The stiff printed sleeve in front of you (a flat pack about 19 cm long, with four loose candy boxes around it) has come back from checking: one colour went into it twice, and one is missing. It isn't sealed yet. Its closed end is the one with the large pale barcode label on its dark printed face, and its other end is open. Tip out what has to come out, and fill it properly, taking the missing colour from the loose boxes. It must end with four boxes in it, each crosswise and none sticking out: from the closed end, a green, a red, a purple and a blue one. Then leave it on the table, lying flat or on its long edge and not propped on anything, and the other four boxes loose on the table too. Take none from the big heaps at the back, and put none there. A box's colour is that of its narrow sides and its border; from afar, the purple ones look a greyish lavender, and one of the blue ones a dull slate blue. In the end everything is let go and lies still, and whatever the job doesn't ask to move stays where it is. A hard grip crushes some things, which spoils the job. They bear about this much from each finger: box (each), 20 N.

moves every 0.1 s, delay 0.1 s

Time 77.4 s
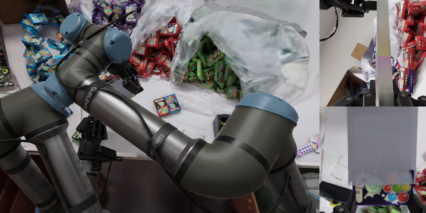C564 R482699373546589501470514594071 L445716357510491599549587503023

R493503499
R497502499
hold
hold
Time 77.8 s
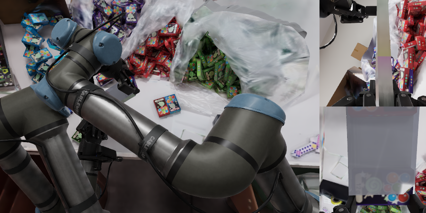C564 R480700373549587502470514594071 L445716357510491599549587503023

hold
hold
R500499501501500500517
R500499500501500500517
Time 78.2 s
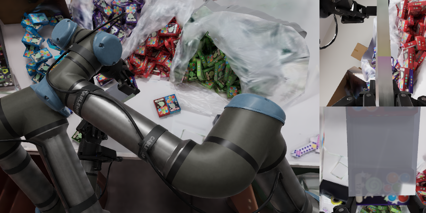C564 R480700373549587502470514594071 L445716357510491599549587503023

R508496503500500500517
R516494506500500500505
R523492510
R523492510
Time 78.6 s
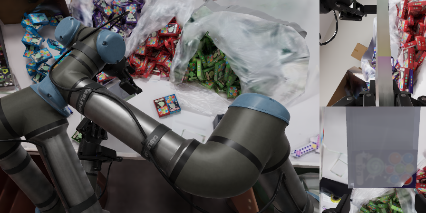C564 R483698374549587502470514594088 L445716357510491599549587503023

R515495507
R507498503
hold
hold
